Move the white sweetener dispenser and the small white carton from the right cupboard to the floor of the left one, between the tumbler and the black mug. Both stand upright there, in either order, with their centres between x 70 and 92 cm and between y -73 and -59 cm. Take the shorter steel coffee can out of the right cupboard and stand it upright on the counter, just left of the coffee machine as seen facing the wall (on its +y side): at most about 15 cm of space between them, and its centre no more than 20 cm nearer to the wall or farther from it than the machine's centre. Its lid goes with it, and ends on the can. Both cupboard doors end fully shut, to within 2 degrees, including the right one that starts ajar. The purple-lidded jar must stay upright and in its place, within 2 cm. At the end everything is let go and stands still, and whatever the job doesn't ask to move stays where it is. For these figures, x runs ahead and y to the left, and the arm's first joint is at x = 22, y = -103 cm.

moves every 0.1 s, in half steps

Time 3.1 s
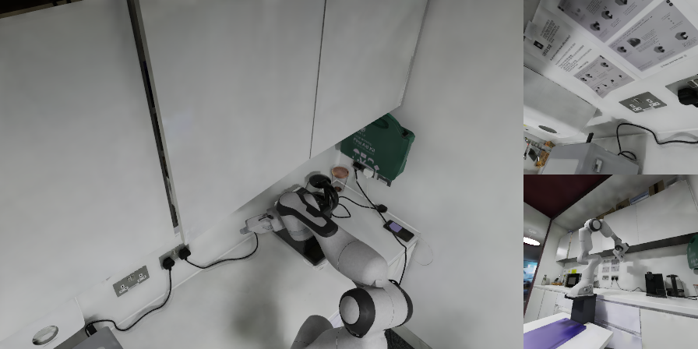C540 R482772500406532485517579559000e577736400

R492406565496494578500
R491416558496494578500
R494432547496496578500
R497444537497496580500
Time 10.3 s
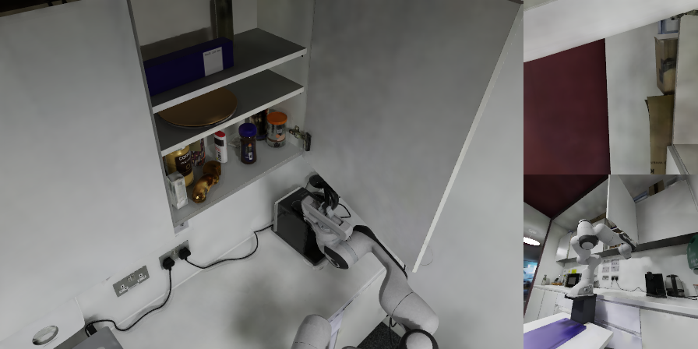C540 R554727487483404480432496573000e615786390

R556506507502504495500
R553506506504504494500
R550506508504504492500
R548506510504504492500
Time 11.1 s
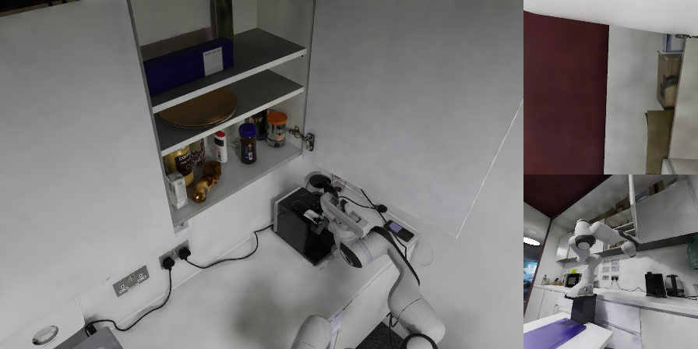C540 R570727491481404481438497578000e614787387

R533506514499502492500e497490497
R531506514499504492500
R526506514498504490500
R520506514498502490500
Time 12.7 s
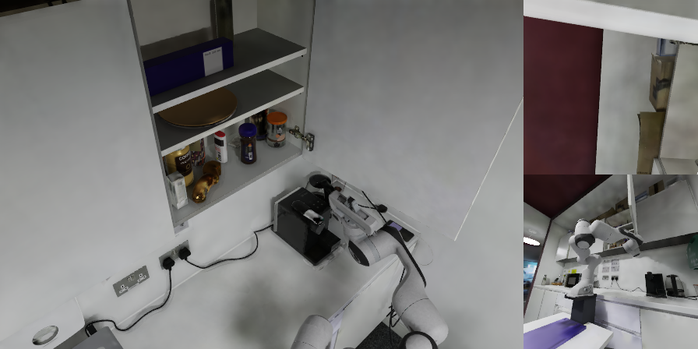C540 R576728494476404483440501580000e614785387

R502500495
hold
hold
hold
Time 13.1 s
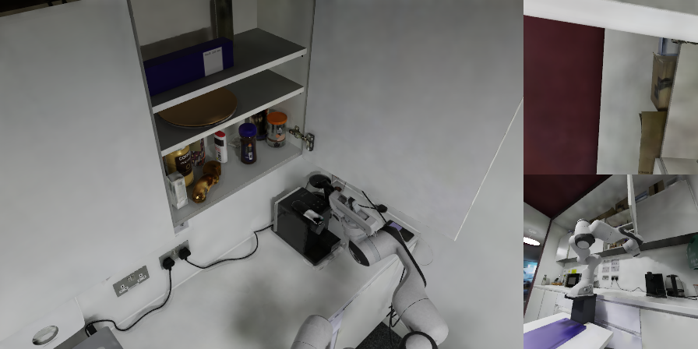C540 R576728494476404482440500580000e614785386

hold
R492516496
R483530495498498501500
R452546485499492503500
R422556477498484505500
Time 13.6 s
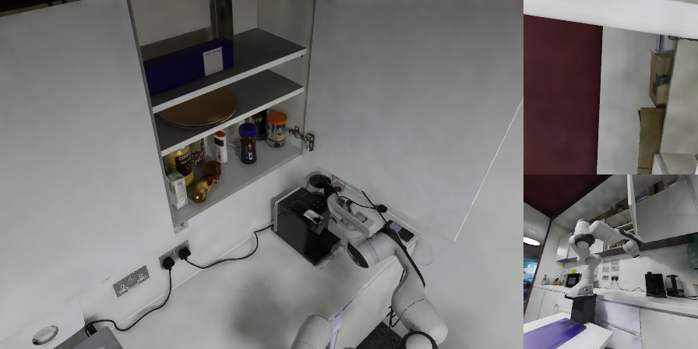C540 R573732493476405482438501578000e614786387

R377550466498476507500
R344542457499470509500
R319526453499468509500
R310514450500466511500
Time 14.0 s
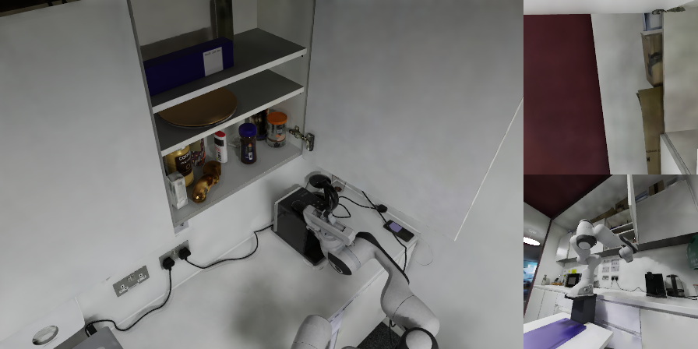C540 R552738487480404481425502567000e615786391

R307502449502466510500
R310490450503466509500
R312484451508470510500
R313482453512474510500
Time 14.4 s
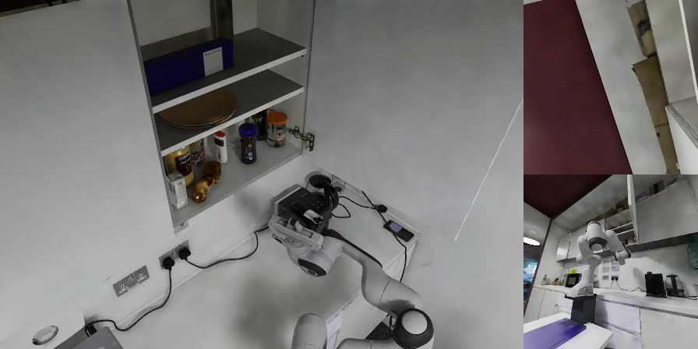C540 R524739480486404475414499551000e615785409

R313486453519480510500
R310492452525486510500
R311500449527488509500
R313506453524488508500
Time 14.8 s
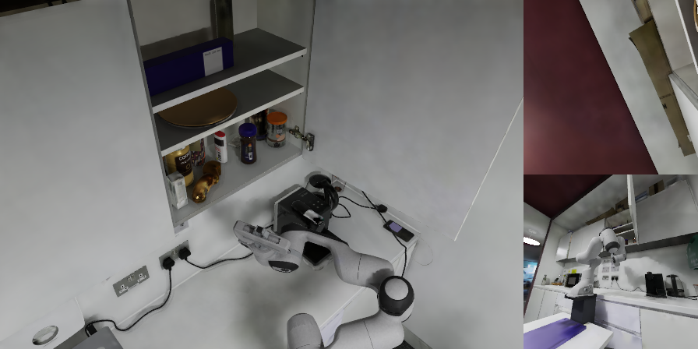C540 R496739471492407464409492541000e606782436

R315514454517484505500
R315520454509480501500
R317522452502476499500e349490646
R317522452497474497500e338500633
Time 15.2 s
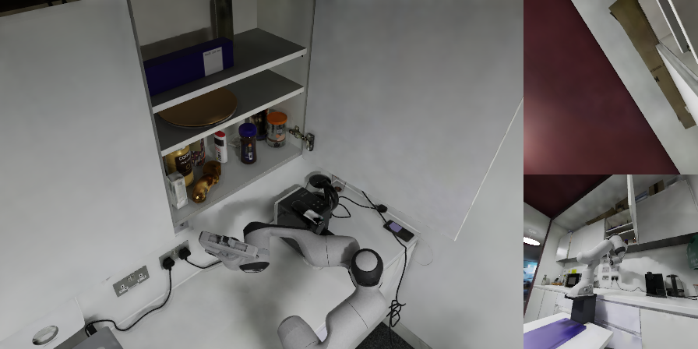C540 R469743463496408460404492527000e586778460

R314522450494474496500
R310520452491472493500
R306518453488472491500
R305514454486470490500
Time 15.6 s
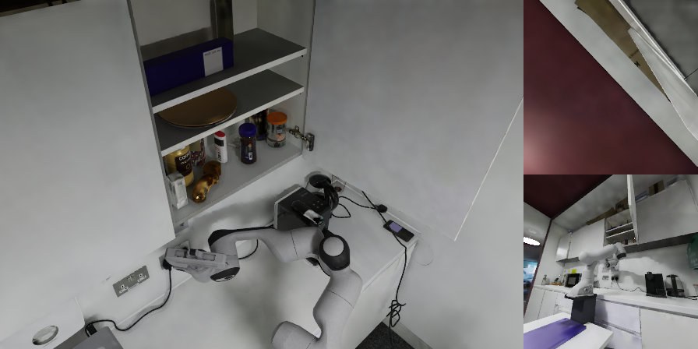C540 R443747454500407462401497510000e561779475

R301508457481468490500
R300502458479466489500e297550538
R311490464478466487500e310556522
R321482471476466487500
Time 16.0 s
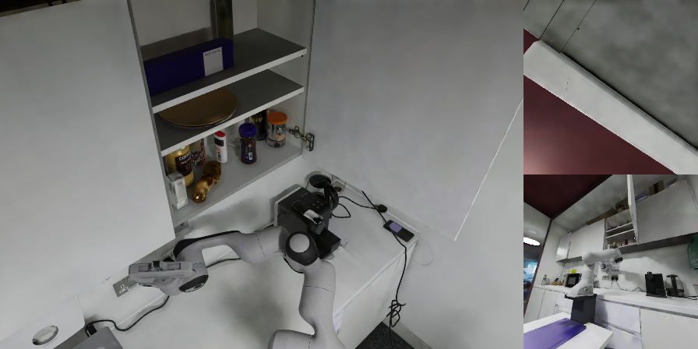C540 R416748445501406465400502492000e534780480

R360468489475474490500
R388460502476480492500
R424450513478488493500
R447440517480492492500
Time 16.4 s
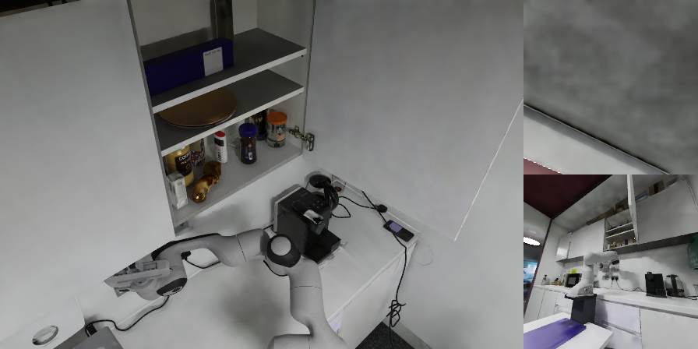C540 R402742441502405469402503482000e518782478

R466442519483496493500
R475452518485498493500
R478462515485498493500
R477470513487498492500
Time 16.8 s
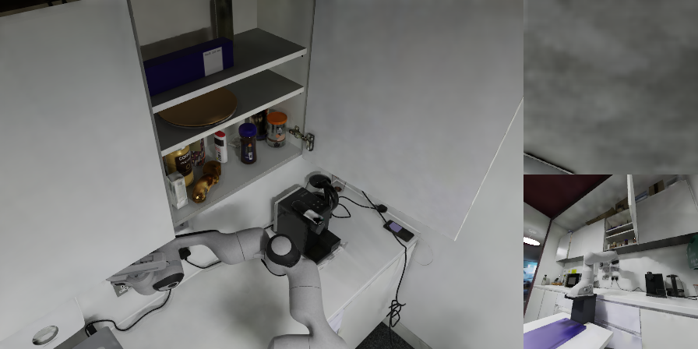C540 R401734442503404471402503481000e517781478

R478472510487498492500
R477472508487498492500
R477478508487500492500
R477484506488500491500
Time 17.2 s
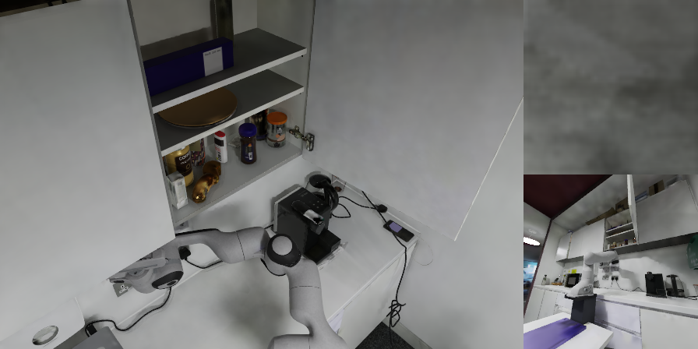C540 R401731443503404471402503480000e517780477

R477492506488500491500
R479494506488500491500
R479494506489500493500
R479494506489500493500
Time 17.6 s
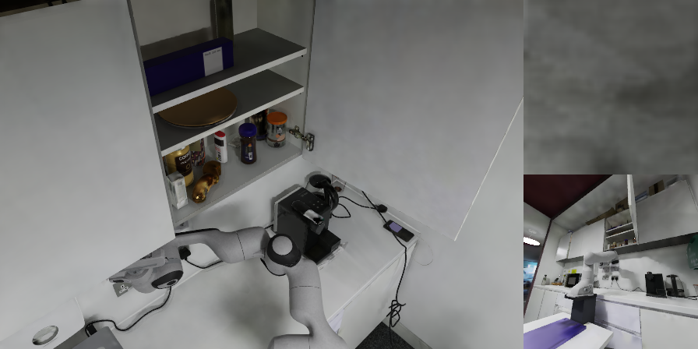C540 R400731443502404472402504480000e517780477

R482496504490498495500
R488498502492498496500
R492500503493498498500
R498502505
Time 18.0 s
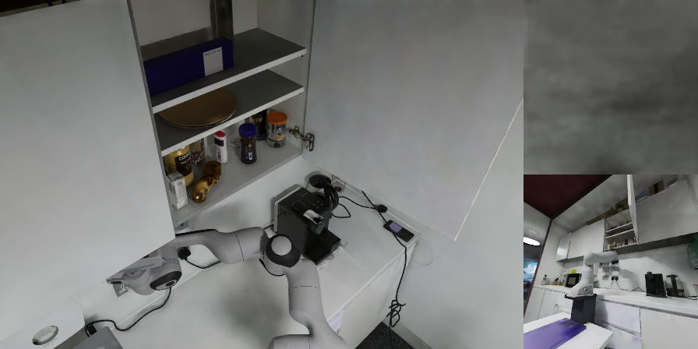C540 R398730442499403475402506480000e516781477

R501502508
R503502508
R502502506
hold
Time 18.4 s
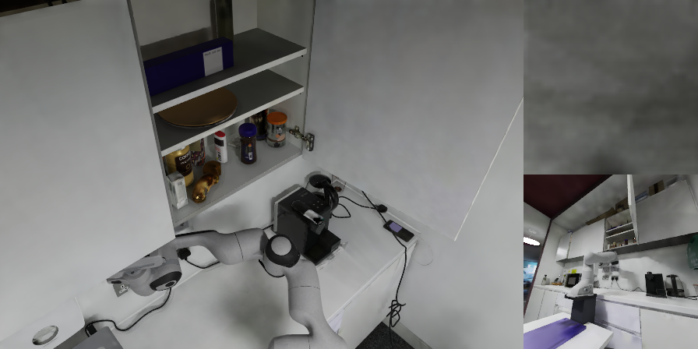C540 R398730444500403477402505479000e516782478

hold
R500500494
R500500494
R501500496
R501500496
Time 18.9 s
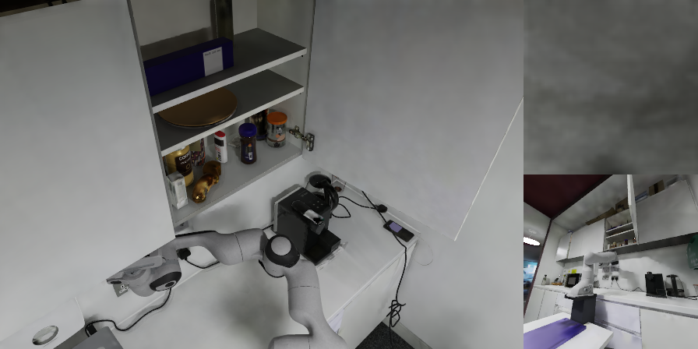C540 R398730444500403477402505479000e516783478

hold
R507500491
R512500485
R519500476503502503500
R525502470
R536504457
R546506449505504502500
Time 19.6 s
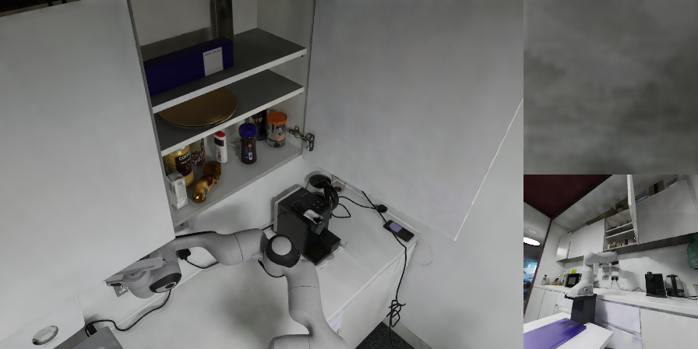C540 R400729440501403477403504478000e516782478

R558506436505506502500
R569506426505506502500
R580500405506504504500
R585492388508504504500
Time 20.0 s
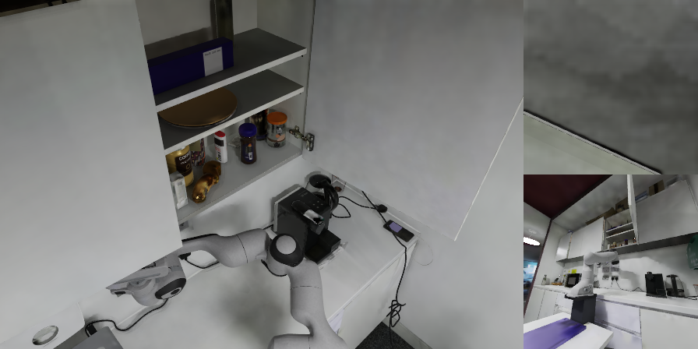C540 R407728431503403477403502478000e519781478

R582492381508504504500
R575496379509504501500e538476499
R565504381509504497500e530474495
R558510385509504495500
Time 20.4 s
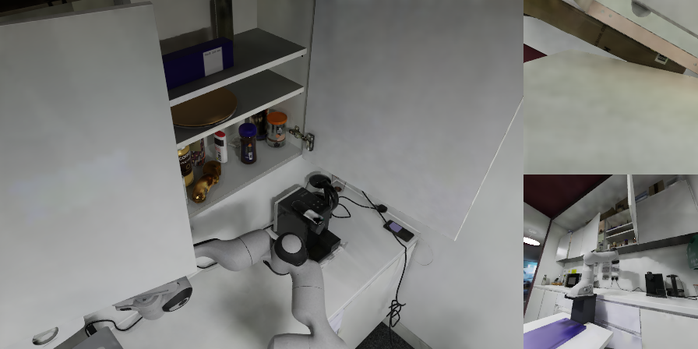C540 R417726414507404473403500476000e522780478

R550514391509504495500
R544514393508504493500
R534514394509502490500
R528514394509502490500
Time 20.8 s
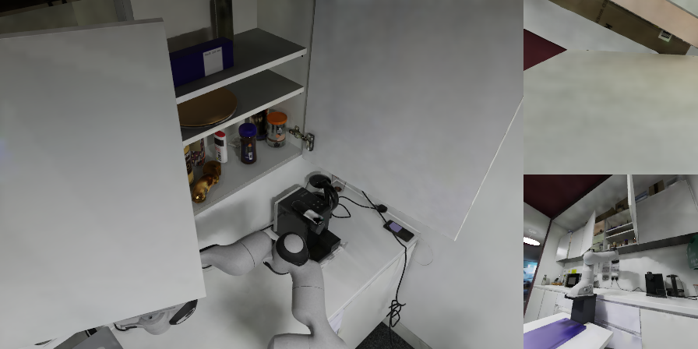C540 R424726399507405470403501475000e522779478

R519514393511502490500
R514514391513502489500
R507514391513502489500
R503514390514502486500
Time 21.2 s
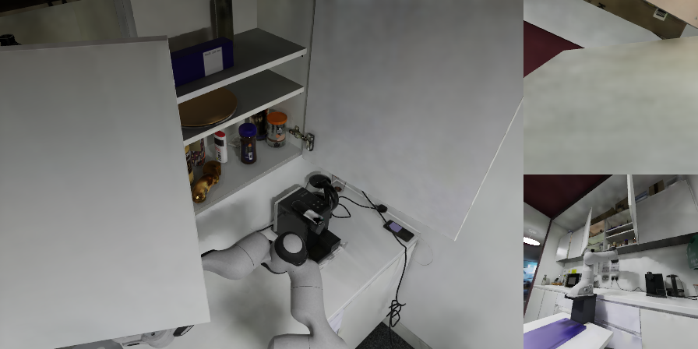C540 R427726386505406467404505472000e519776476

R500514394514504486500
R497516399514504486500
R495516404514504486500
R493518409514504484500
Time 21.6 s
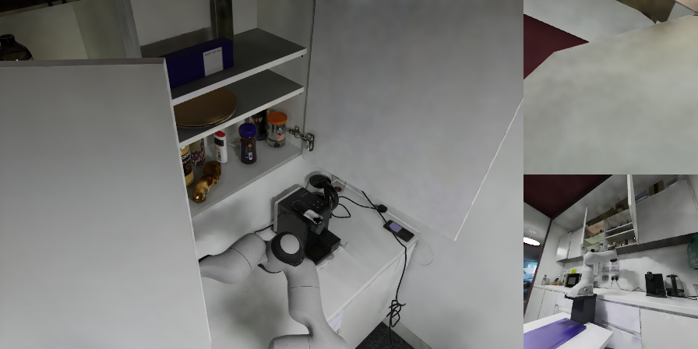C540 R428725373502407463405510470000e516772473

R490518414514504484500
R489518417514504484500
R488520421514504484500
R487520424513504483500
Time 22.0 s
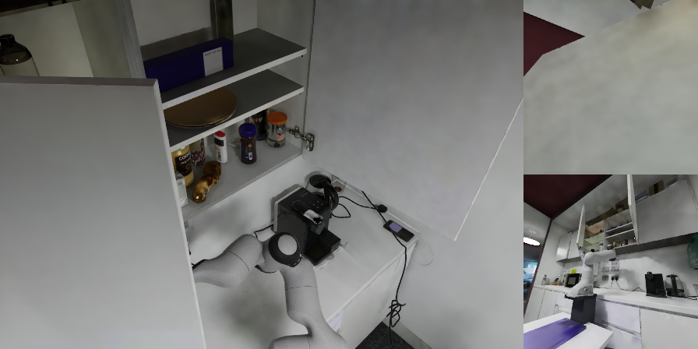C540 R427725363497409459407517469000e512769471

R485520429513504483500
R484520433513504483500
R485520440512506485500
R484520444510506486500
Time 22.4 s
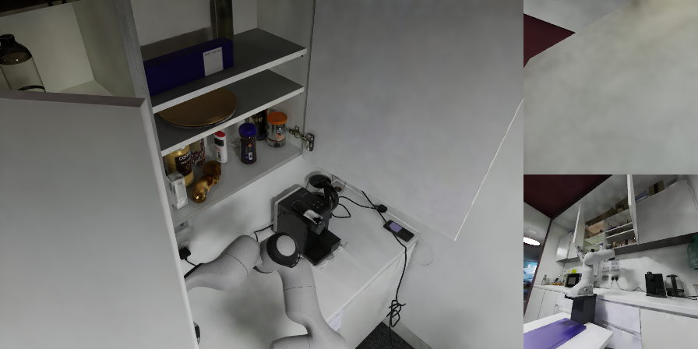C540 R427725356492410456409524467000e510766468

R485520459509506490500e505448466
R487518469508508493500e509452471
R485518478509508495500
R488516483507508495500
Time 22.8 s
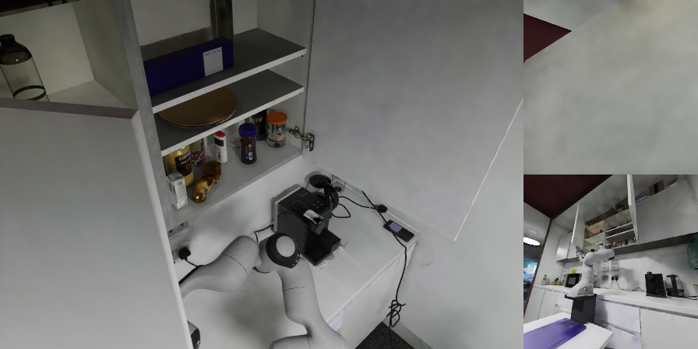C540 R427726353490411455409527467000e509764467

R487516488505508496500
R487516488505508496500
R490516489506508498500
R494514489506506500500
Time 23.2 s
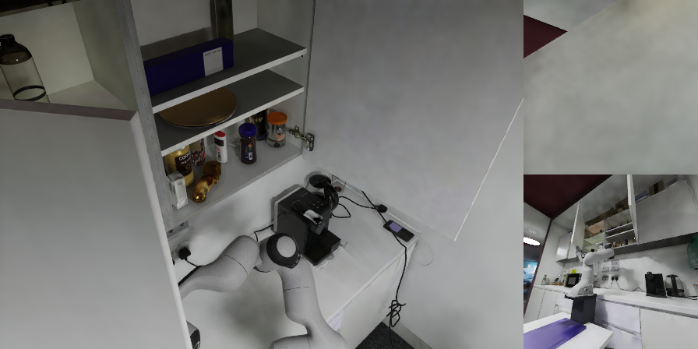C540 R425726352488412454409529470000e510762465

R497512492
R499510496
R501506497
R503504501
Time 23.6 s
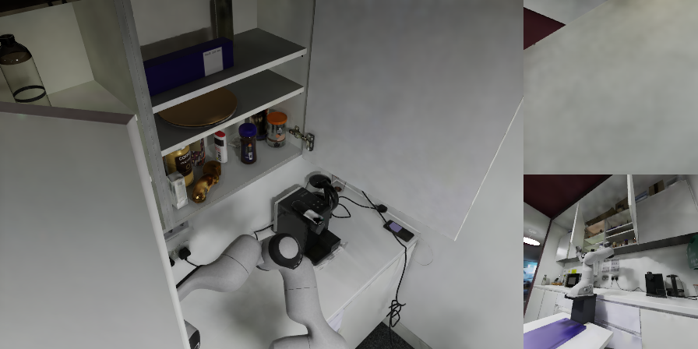C540 R425727351487413452408529472000e511759464

hold
R501500504
R503500503
R503500503
R503500503
R503500503
R503498503
R501498504
R501498504
R501498504
R501498504
R501498504
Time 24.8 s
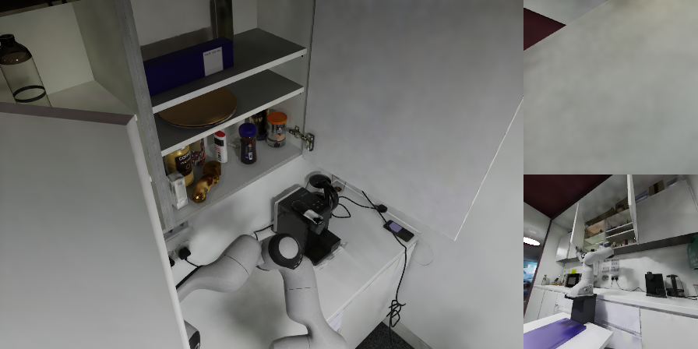C540 R425728351487413452408529472000e511759464

hold
hold
hold
hold
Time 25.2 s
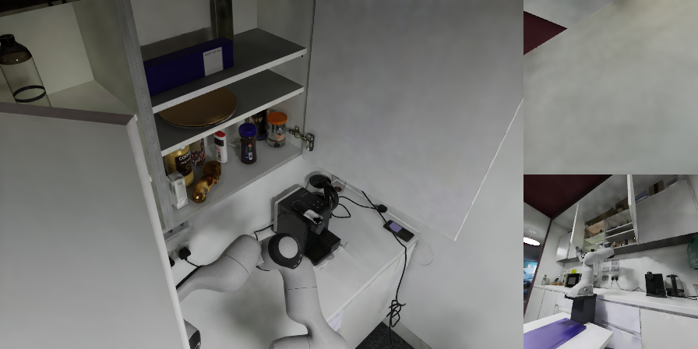C540 R425727352487412454409529471000e511760464

R500502511504500499500
R501504525506500500500
R496496548520504497500
R494488570532508495500
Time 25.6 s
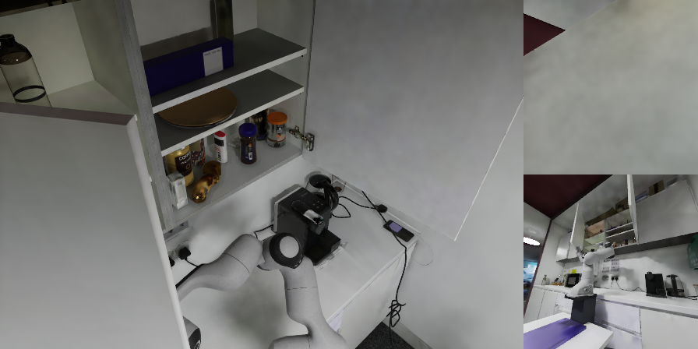C540 R424727355485414452409531473000e515760465

R493468592552512490500
R491450605564518488500
R497436614571526485540
R497428616574532482540
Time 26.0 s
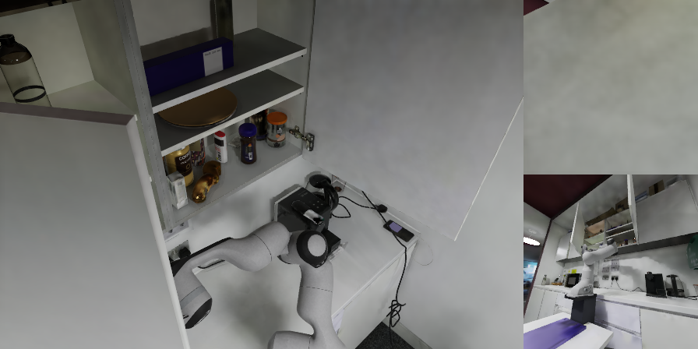C540 R423720371476430432410542490019e536757467

R509428618571540479540e673444431
R515430618566546476536e663446415
R524438613559554476520
R527448605556560473510
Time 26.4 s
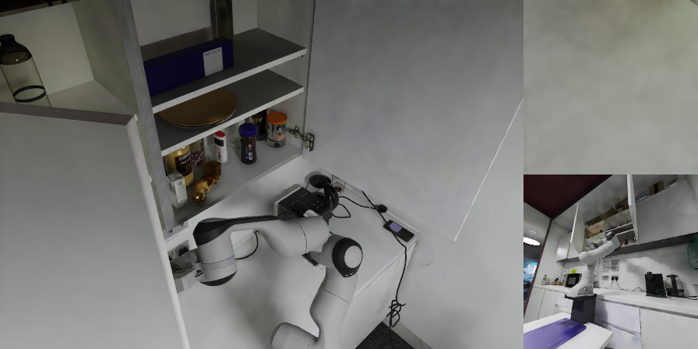C540 R429706392454455423415548523067e561753459

R524460589554562472500
R520468578551564471500
R510478562549564470500
R499486551550564467500
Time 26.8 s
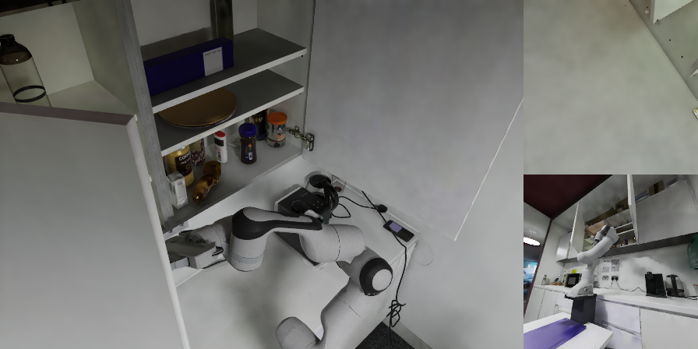C540 R437698405432474432429546554066e578751445

R483498540550564463500
R470506534549564459500
R458510530546566458500
R451512528543566459500
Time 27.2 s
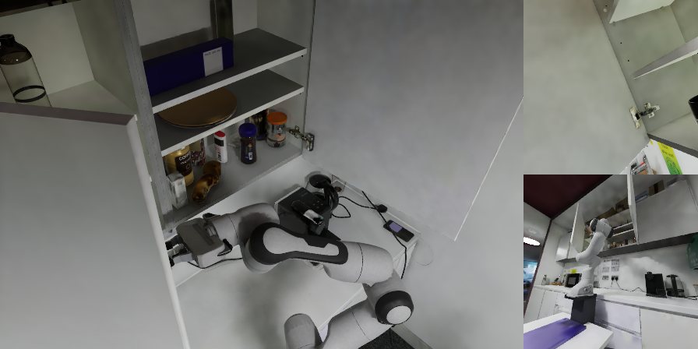C540 R443693411410500456459535584066e589747418

R448514527539568460500
R447516530536570464500
R449518529533572467500
R450518533530574470500
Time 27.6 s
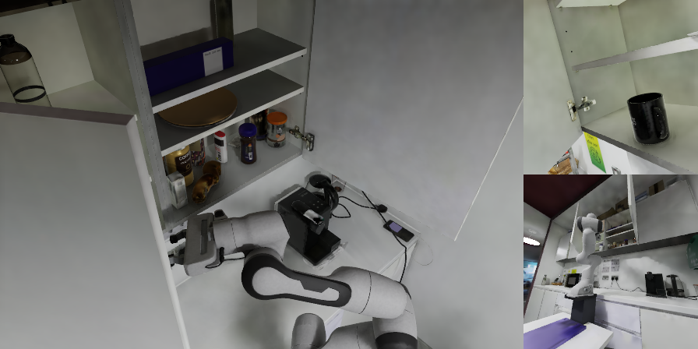C540 R443692412402516491494520598066e588744392

R453520534525574476500
R455522535525574480500
R462522535521566486500
R472522534518560491500
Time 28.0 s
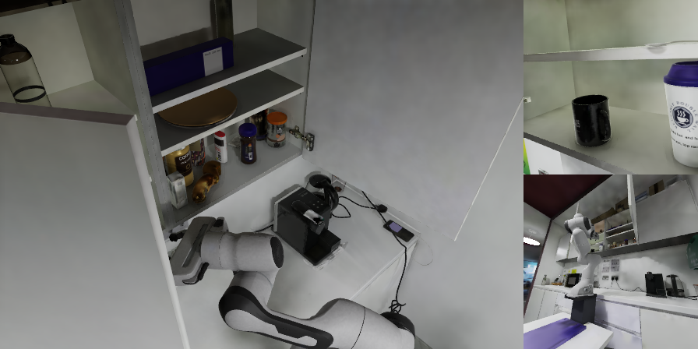C540 R440691413406521526527505596066e579746369

R480522533513546495500
R484522531508536497500
R484522533503524497500
R483524534499516496500
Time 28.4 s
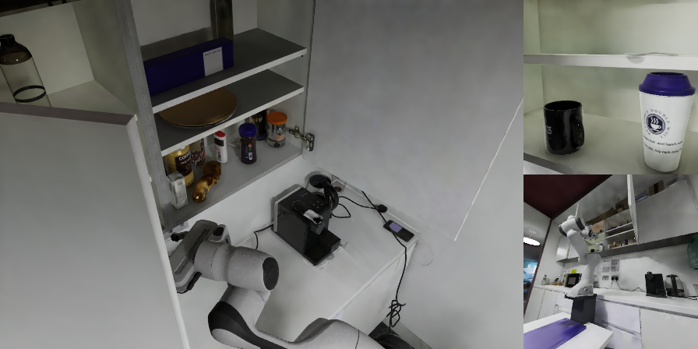C540 R440691413410518540541499591066e573749358

R481526535496512495500
R478528533494510494500
R478528533494510494500
R479526531494508496500
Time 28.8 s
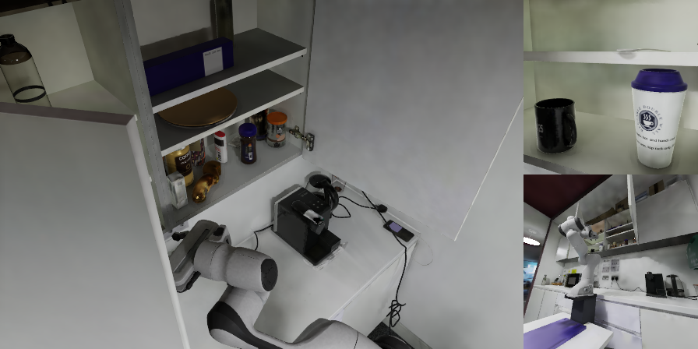C540 R440693415412519543544499590066e573749357

R480518520497506497500
R483508511
R486498503
R489492500
